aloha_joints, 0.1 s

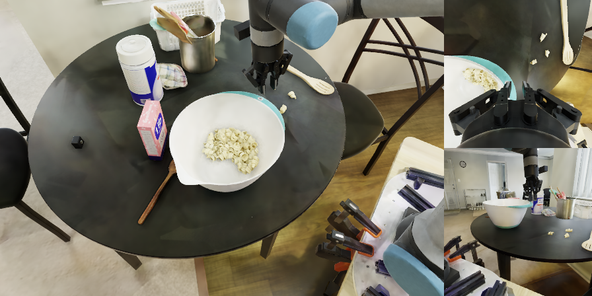R joints -202 -79 107 -117 -98 6, 517 -105 194, -8 -12 -99, -47 -87 15, 26. Camera 273 446 732, 34 -47 -82, -81 -58 0
[-3.531, -1.380, 1.875, -2.034, -1.711, 0.104, 0.31]

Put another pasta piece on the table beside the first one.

[-3.371, -1.361, 1.861, -2.010, -1.753, 0.304, 0.31]
